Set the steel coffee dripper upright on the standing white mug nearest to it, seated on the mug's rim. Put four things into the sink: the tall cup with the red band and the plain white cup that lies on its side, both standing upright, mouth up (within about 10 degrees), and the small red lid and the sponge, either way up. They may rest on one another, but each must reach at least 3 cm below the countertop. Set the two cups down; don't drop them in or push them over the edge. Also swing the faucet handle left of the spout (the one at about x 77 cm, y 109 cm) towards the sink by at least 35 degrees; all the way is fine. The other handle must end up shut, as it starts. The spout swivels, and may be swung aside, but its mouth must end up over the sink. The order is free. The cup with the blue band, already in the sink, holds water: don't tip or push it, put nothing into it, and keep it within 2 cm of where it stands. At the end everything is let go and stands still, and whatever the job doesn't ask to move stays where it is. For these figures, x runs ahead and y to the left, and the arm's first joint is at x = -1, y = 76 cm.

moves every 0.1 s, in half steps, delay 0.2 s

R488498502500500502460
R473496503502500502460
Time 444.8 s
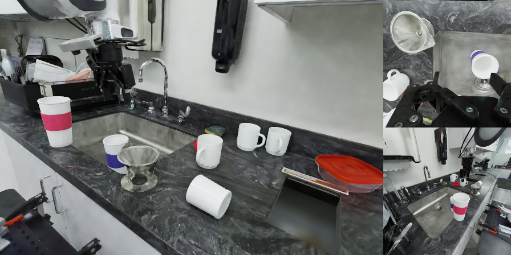C521 R447548402514599495417514553084e391440304

R440492509503502506460
R412486509505502511467
R376476511506504513476
R352468508508506515484
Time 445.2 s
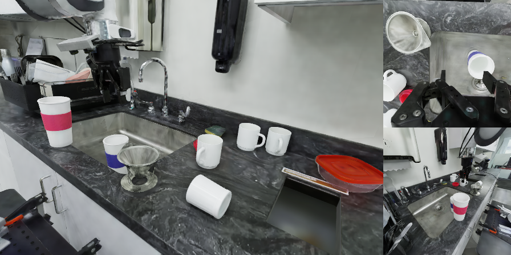C521 R442548405511599497416511553056e390440302

R340460506508506517493
R339456502508506517500
R357458498506506517500
R375462497506506515500
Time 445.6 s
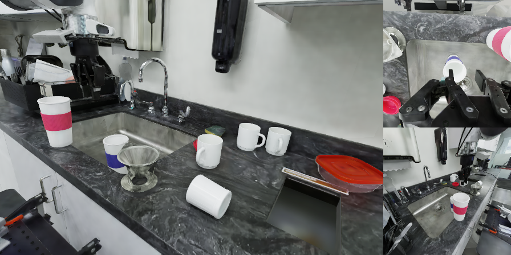C521 R419544409502600501416501554040e388441298

R408480495504506513500
R434496492501506510500
R461514489499506506500
R479526491500506504500
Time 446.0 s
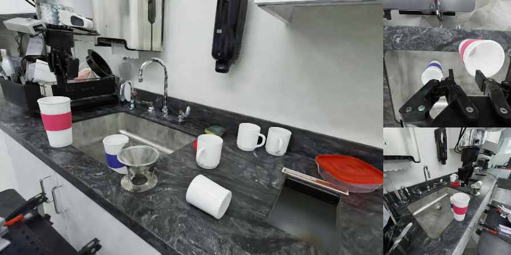C521 R403540410495600505417493555040e387442293

R489520495
R492512499
R494506501
R494502503
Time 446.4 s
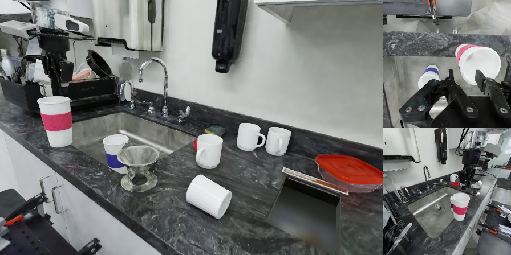C521 R401543408494600504417493556040e387442293

R494500503
R494500503
R496500501
hold
